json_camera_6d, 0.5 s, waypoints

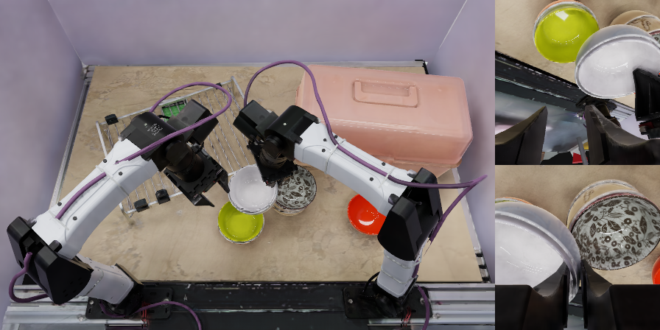R 61 34 891, -6 22 97, 93 -34 13, 10. L -67 61 815, 23 35 91, 70 -71 10, 40. Camera 966, -2 -48 -88
{"right": {"position": [0.061, 0.034, 0.891], "rotation": [-0.359, -0.914, 0.189, 0.931, -0.339, 0.133], "gripper": 0.010}, "left": {"position": [-0.067, 0.061, 0.815], "rotation": [-0.679, -0.608, 0.410, 0.697, -0.710, 0.100], "gripper": 0.040}}

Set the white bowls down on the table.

{"right": {"position": [0.038, 0.019, 0.877], "rotation": [-0.377, -0.917, 0.131, 0.917, -0.349, 0.196], "gripper": 0.000}, "left": {"position": [-0.067, 0.061, 0.814], "rotation": [-0.679, -0.608, 0.410, 0.696, -0.711, 0.099], "gripper": 0.040}}
